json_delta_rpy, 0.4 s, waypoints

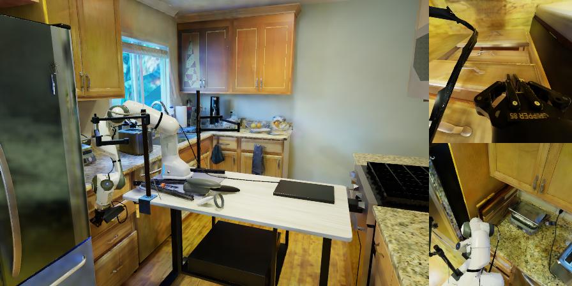R 282 375 -242, 46 -20 -87, 8 98 -18, 10. Camera -934 1558 578, 36 -91 -20, -93 -37 0

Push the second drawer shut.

{"arm": {"position": {"x": 46.5, "y": 4.9, "z": -8.7}, "rotation": {"roll": 1.2, "pitch": -6.6, "yaw": 0.5}}}
